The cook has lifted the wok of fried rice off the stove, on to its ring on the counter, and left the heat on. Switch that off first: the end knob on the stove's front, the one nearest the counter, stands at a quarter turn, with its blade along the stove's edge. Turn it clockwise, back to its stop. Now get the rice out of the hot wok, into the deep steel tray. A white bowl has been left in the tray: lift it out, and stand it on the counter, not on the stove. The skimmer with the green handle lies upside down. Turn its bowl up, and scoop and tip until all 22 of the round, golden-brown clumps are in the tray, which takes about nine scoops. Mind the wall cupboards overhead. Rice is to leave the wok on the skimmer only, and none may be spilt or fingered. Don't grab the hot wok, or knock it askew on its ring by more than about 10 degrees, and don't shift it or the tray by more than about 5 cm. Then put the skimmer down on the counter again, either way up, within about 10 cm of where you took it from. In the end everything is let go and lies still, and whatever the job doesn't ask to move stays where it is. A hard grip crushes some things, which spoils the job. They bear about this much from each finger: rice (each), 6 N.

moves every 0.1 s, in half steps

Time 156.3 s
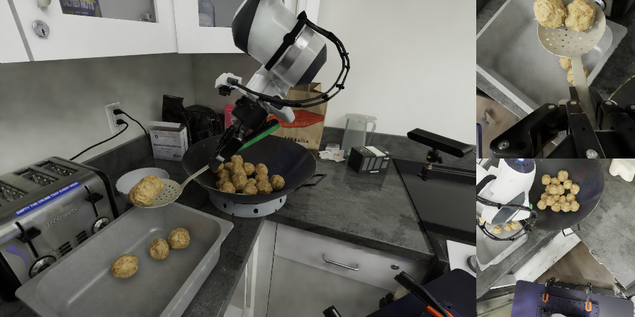C527 R484570366443576469479523595017e571453300

R456542424496464493490
R458544423492466491490
R459548421491468489490
R465548429491470489490
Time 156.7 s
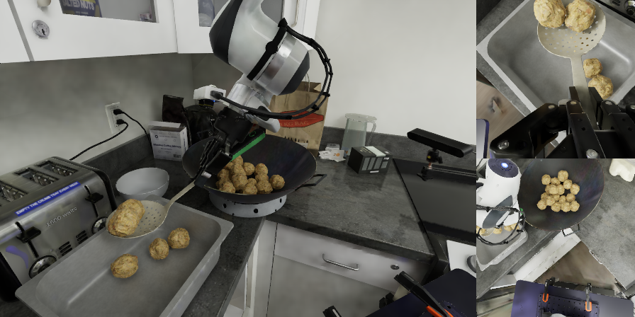C527 R477574354449577461466523591017e568454300

R467562436484472483490
R468574440477474479490
R475570459477480479490
R477574470474486474490
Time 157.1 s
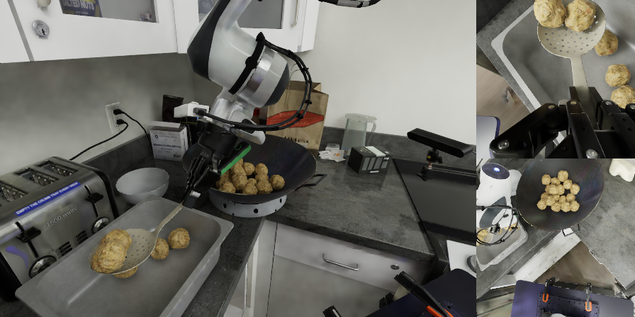C527 R473581345458577452458530585017e561457303

R480574477473488471490
R482568482468494468490
R482564484466498467490
R484556489465504464490
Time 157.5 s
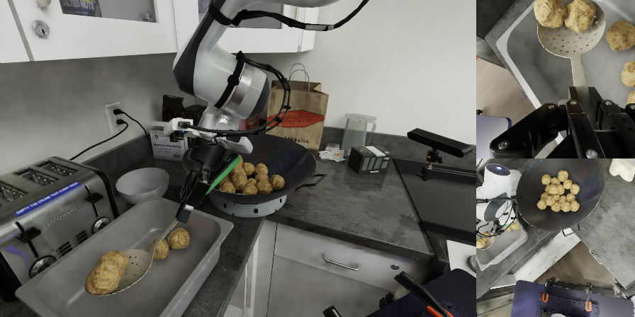C527 R470588342466574442461544580017e553463309

R488550490463508462490
R492542493463512462490
R495536496461514461490
R496528499462514460490
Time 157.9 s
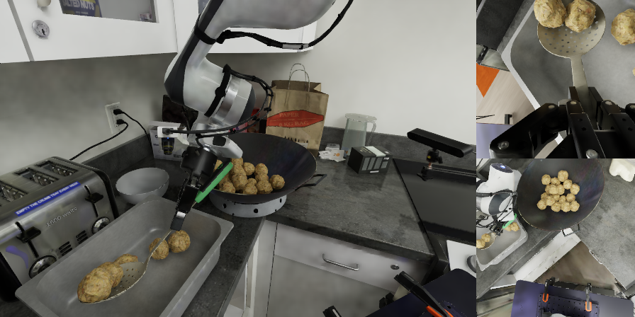C527 R467591340471569434473561575017e547469314

R499524502462516460490
R499518502464516460490e468558551
R498516501464516458490
R496510499464516458490
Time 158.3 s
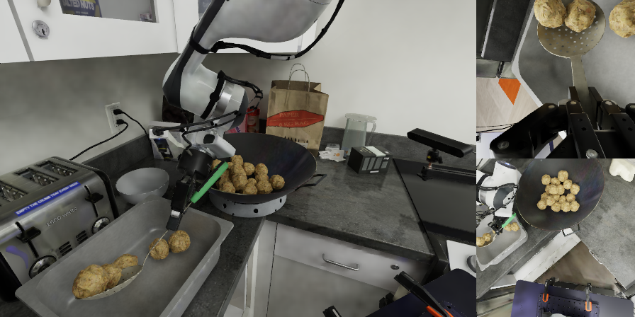C527 R466592341474564428489572568017e544473318

R495506496464516458490
R495504496466516459490
R493502496464518458490
R492496493464518458490
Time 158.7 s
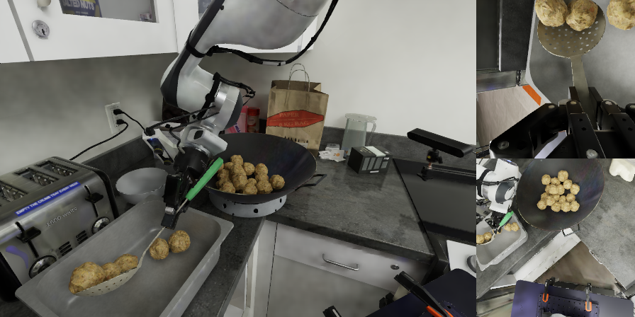C527 R464590340476558422510581557017e542477321

R490490493464518460490
R486478492461516461490
R484468491461516461490
R485454494459514461490
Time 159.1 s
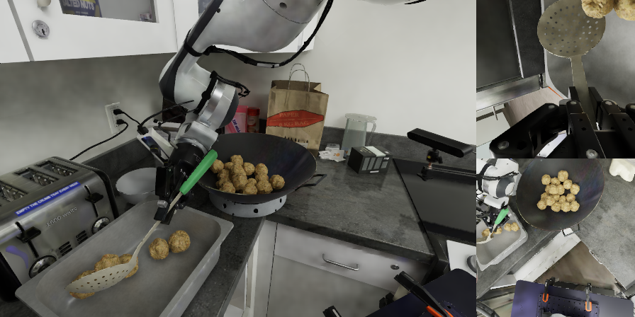C527 R461584339478550416528585544017e541480323

R485444495459514461490
R492464498469508470490
R498488499477504479490
R502510499484500485490
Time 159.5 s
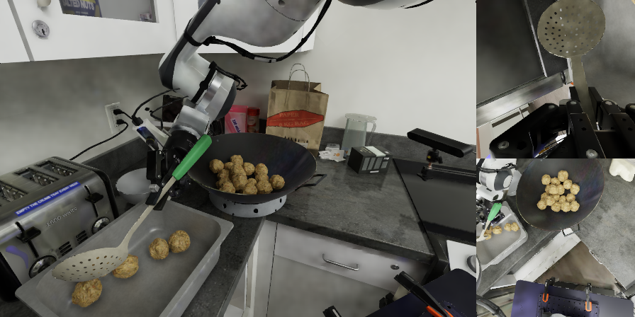C527 R459576339478544413538586534017e541481324

R505520497487500488490
R506524495487498488490
R506522495488498490490
R504520499490498491490
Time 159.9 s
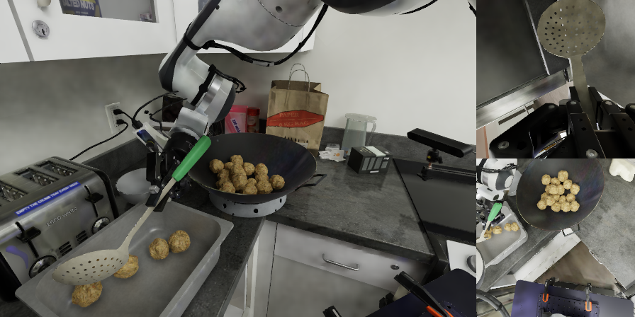C527 R459577339479541411541586530017e540483326

R504516501493498494490
R502510501
R502502501
R500496500
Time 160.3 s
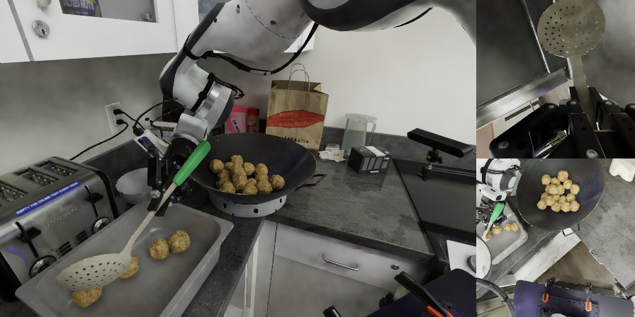C527 R460579339480539410543586528017e539486328

R502494499
R502494499
R505498497
R505498497
R506498495
R506498495
R506498495
R506500495
R506500495
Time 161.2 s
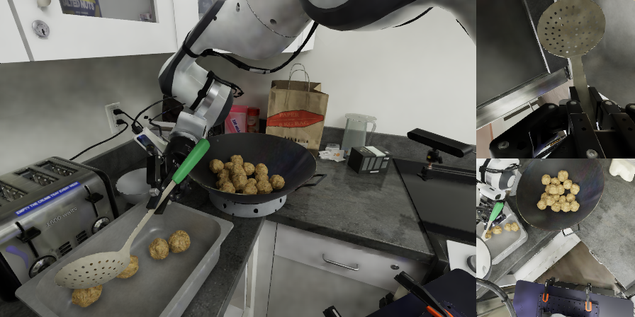C527 R459578339481539410543586528017e539486328

R506500495
R503502497
R502502499
hold
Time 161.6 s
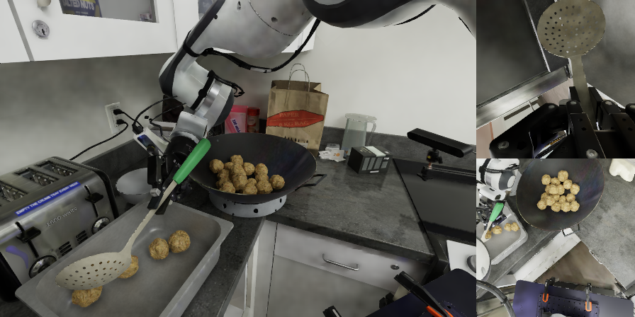C527 R460578339481539410543586528017e539485327

hold
hold
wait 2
R532476520513500500490
R566448536525500499490
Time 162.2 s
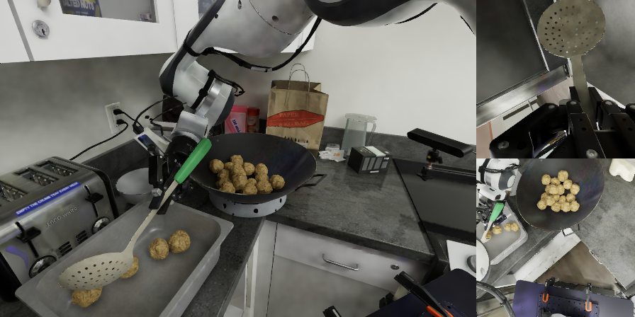C527 R461578339481540410543585529017e539485327

R594420557537500496490
R608400565541502495490
R609392570543502494490
R605396569543502494490
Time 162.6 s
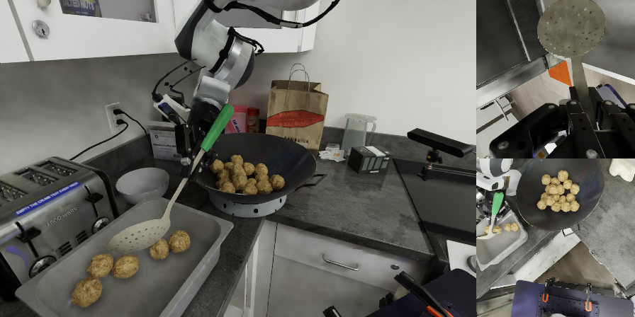C527 R477564350485558420546576546017e550471320

R600404571545504490490
R595412574545504488490
R590416575546504486490
R588420576546504486490
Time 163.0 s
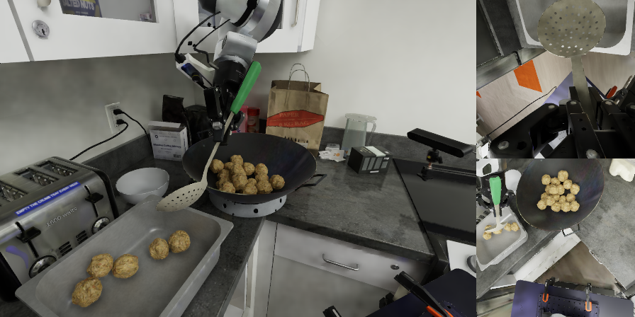C527 R493549362489576435549561562017e560461311

R580434569541504487490
R573450563536504486490
R556468552527504487490
R556492550524504484490
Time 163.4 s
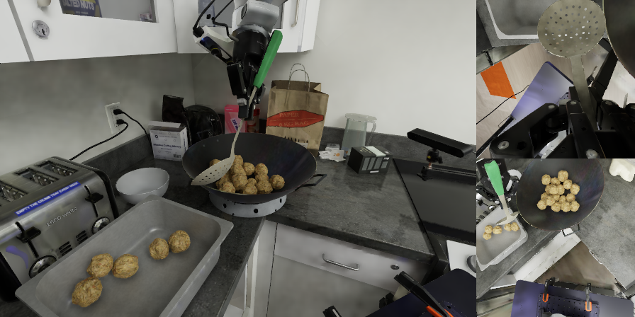C527 R505540371494586450553545572017e568456306

R559510553520504481490
R565520557519504478490
R568528558517506478490
R568532560518506476490
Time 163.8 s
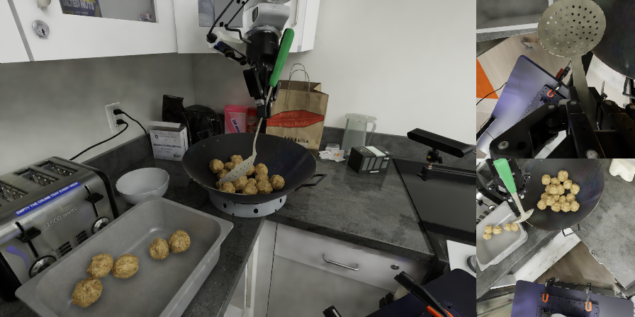C527 R517542378504590457558533575017e569455305

R568534560516506475490
R568536560516504475490
R567538564516504475490
R566540565516504475490
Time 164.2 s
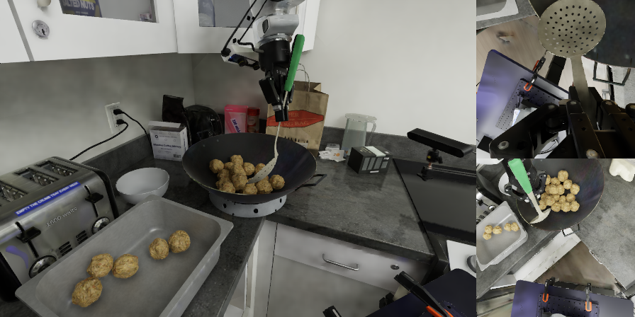C527 R528547385515592464562520576017e569456306

R564534571516502474490
R565528578518498474490
R560520580518496476490
R558514586519496477490
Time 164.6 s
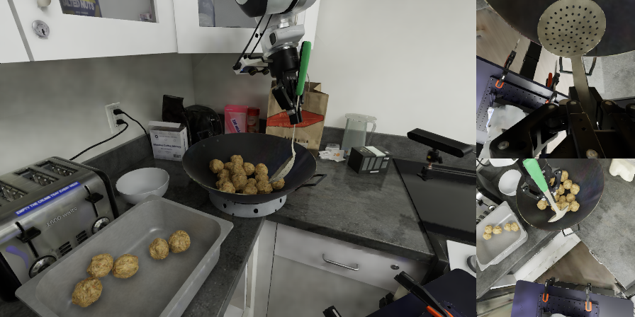C527 R539550393527592472562506578017e568457307

R559508590520494475490
R554504591519494477490
R543510581516494480490
R532518574515496484490
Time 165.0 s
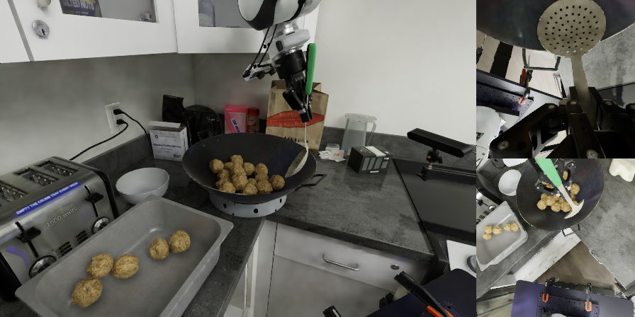C527 R548551401537591480559494580017e567457309

R520532560512496487490
R511544549509498490490
R504546537506500493490
R502544530504500495490e467520519
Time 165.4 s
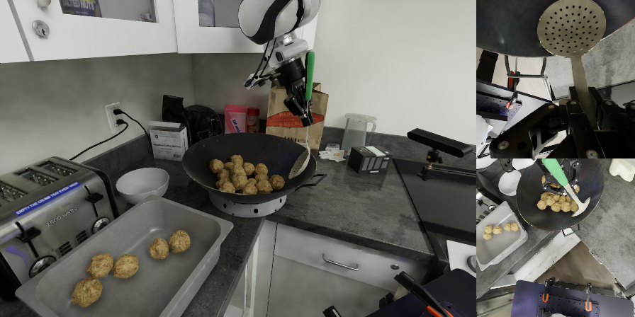C527 R551556406541590484557488581017e565459311

R496538526505500497490e469516514
R491534524506500502490
R479530521505498504490
R472530517503498505490
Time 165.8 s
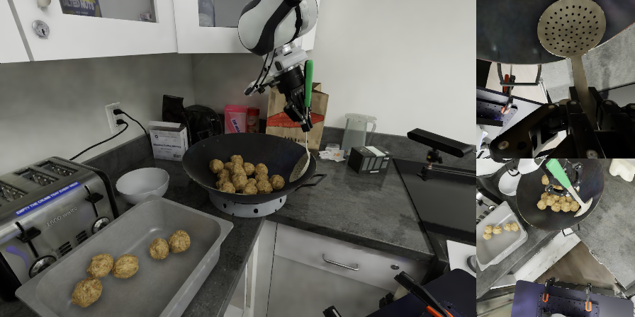C527 R551560408543589486556486582017e563460312

R470530516502498507490
R468532516502500509490
R469534514503500509490
R471534514503500511490
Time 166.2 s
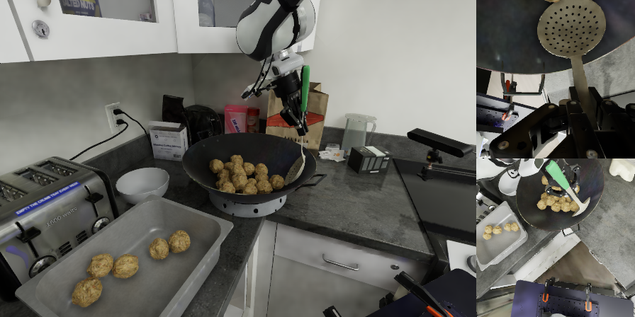C527 R548564408540591487556487582017e562460312

R471532512503500511490
R467532511502500513490
R462528510502502513490e479510502
R458524508502502515490e477508501
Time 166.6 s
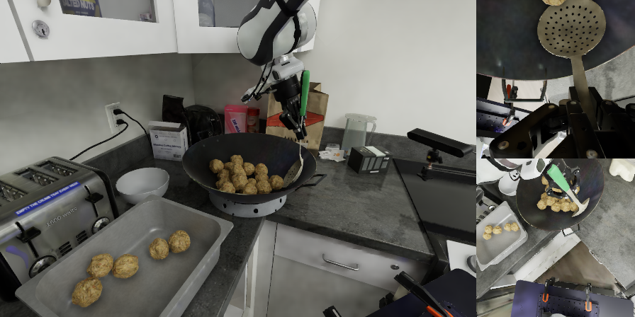C527 R548566408538591488556487582017e562460312

R452520507502502515490
R446518505501502517490
R438516505501502519490
R432514503500502521490
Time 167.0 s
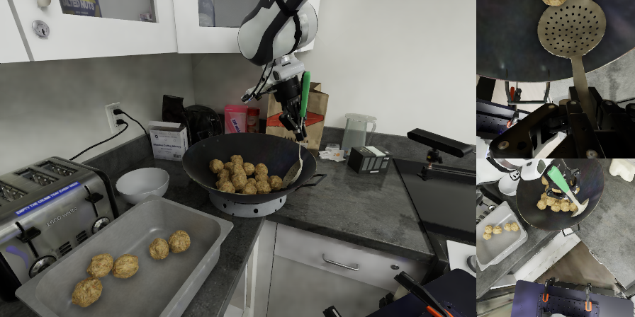C527 R548567407537592487558488581017e561460311

R426510503501502523490
R420508501503502526490
R418508503504500530490
R414508502504498535490
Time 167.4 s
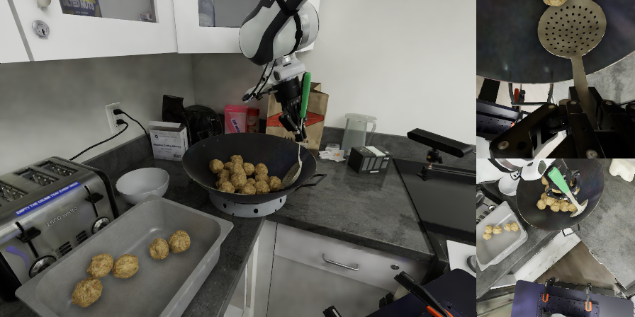C527 R547568407534593486560490579017e562460311

R415510500508494544490
R419508499509492553490
R436506498512490560490
R461504492512488560490
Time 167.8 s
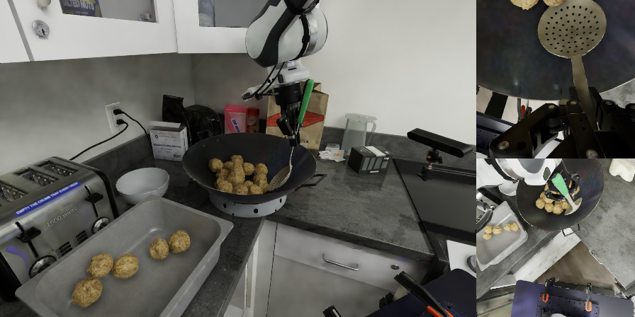C527 R544572407520597489559497581017e565458310

R461506492513488569490
R451504490514486573490
R440504491515486577490
R429500494517484578490
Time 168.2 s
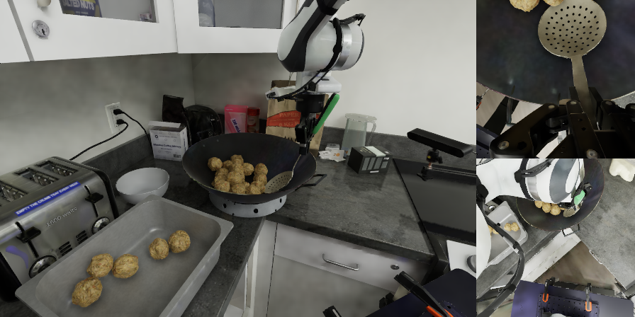C527 R550578405499600491555508583017e572456308

R420492497518486572490
R427486501517490561490
R429474506515494546490
R433464507513496535490
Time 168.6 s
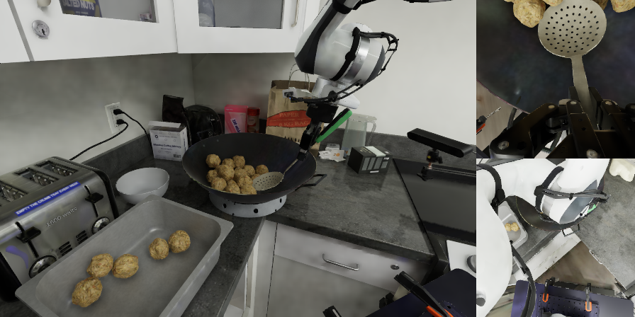C527 R548582404472596496547518586017e576455306

R425448507510498530490
R419436507510498530490
R414430516512498537490
R410428523514496544490
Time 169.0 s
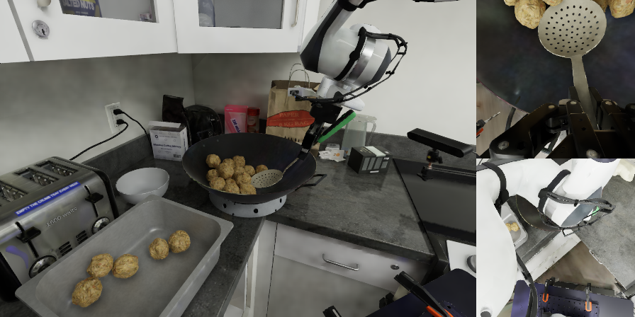C527 R548581404467594498545518587017e577454306

R407432533514494546490
R402438536512494543490
R404446534510492538490
R415460527505490531490
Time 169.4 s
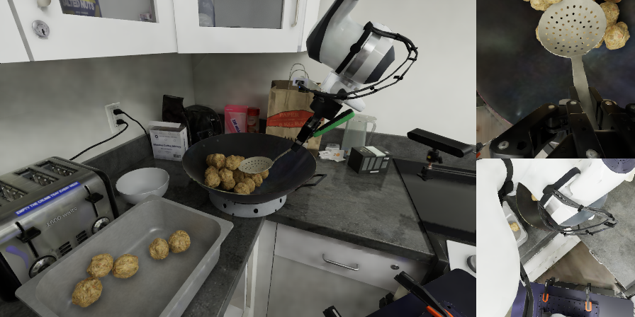C527 R541575408452588503542519589017e578454306

R440472526503490524490
R463480533503492520490
R481486542503494518490
R489492545504496516490
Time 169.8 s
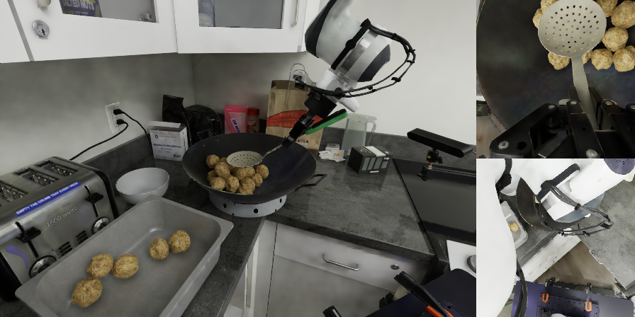C527 R536573409445583503536521591017e578454306

R492494541503498511490
R492496535502498509490
R489496530500500506490
R488494528
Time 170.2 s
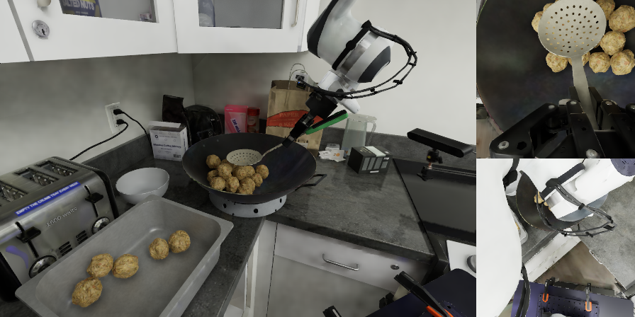C527 R536573410443582503535521591017e577455307

R490494528
R493496525
R496500520
R499502512
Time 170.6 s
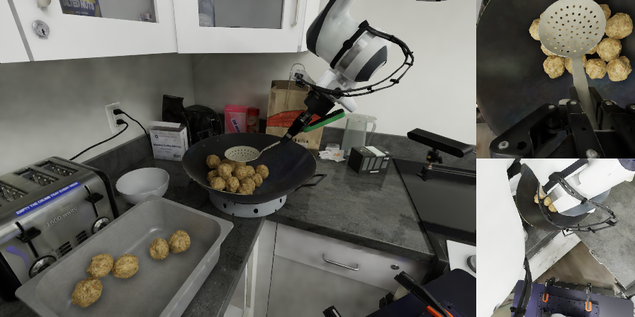C527 R535572413441581503535522591017e576456309

R499502504
hold
R499496496
R501496496
R501496496
R501496496
R501496496
R501496496
R501496496
R501496496
R501496496
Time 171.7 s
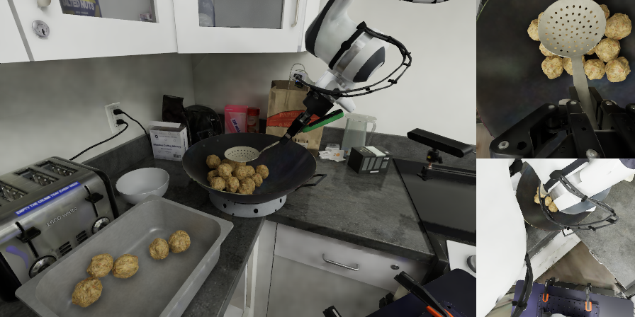C527 R534573414441581503535522591017e575456310

R501496496
R502498494
R502500494
R502502494
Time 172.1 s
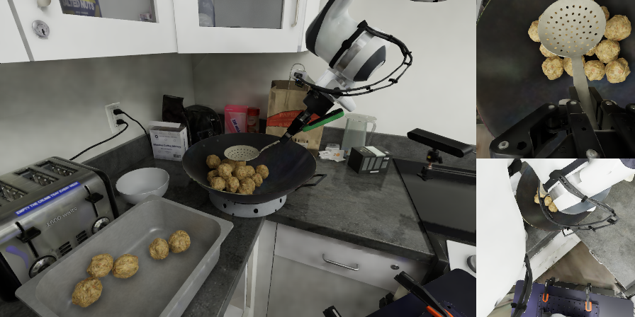C527 R534572414441581503535522591017e576456310

R503502497
R502502499
hold
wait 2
R512486516501496484490
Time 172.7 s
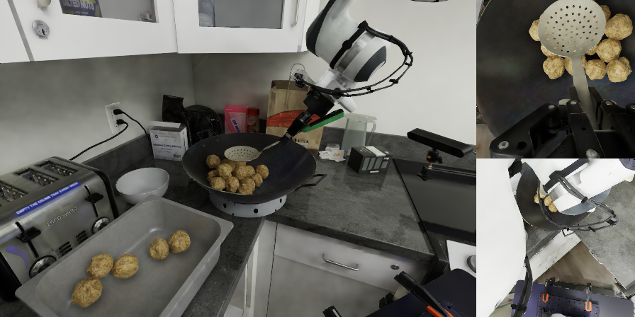C527 R535572413441581503535522591017e576456310

R524472530501490467490
R527466537502490452490
R521464542501492446490
R510474536502494444490
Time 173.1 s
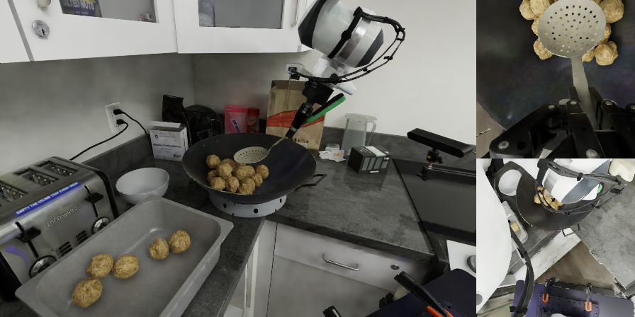C527 R540568416459591501534514593017e576455308

R505484531501496442490
R503490526505498441490
R501492523507498442490
R500490521511498441490
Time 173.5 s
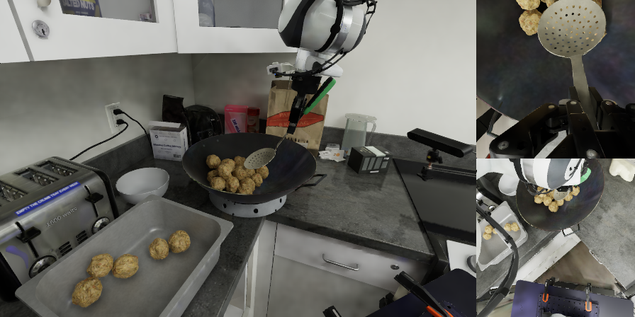C527 R541565417486599502534503594017e573455307

R500488521513500441490
R498486522517500442490
R498486522519500443490
R496486528521500444490
